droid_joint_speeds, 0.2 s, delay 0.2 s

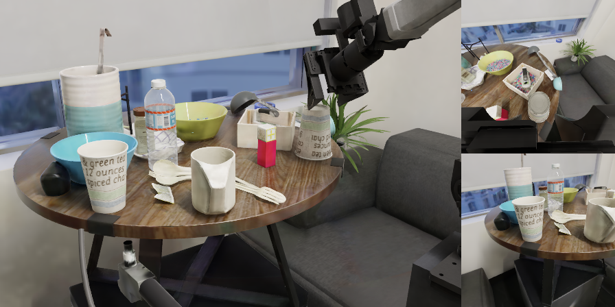R joints -20 91 60 -3 1 0, 415 -154 133, 78 -30 -56, -35 -94 0, 73. Camera -195 672 405, 70 -62 -36, -67 -74 0

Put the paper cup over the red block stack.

[0.01, 0.32, 0.16, 0.10, 0.02, 0.00, 0.01]
